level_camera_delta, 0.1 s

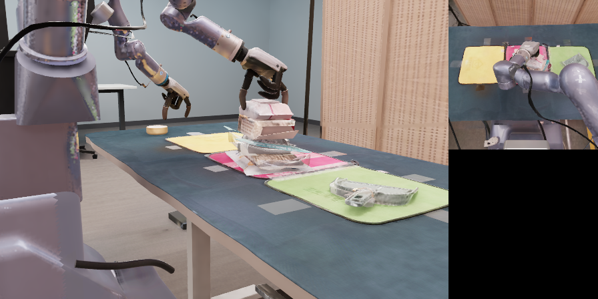R 102 100 1030, -9 94 33, 96 0 27, 96, tips -43 66 133, -52 153 134, -60 80 103, -62 71 73, -74 69 56. L -180 183 1488, 7 100 -6, 60 0 80, 97, tips 4 60 143, 14 147 150, 30 78 108, 41 74 87, 54 72 71. Camera 246, 0 20 98, 100 0 0

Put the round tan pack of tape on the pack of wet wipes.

R501487500500500500507t500500500i500500500m500500500 L480501501500498500506t500500500i500500500r500500500
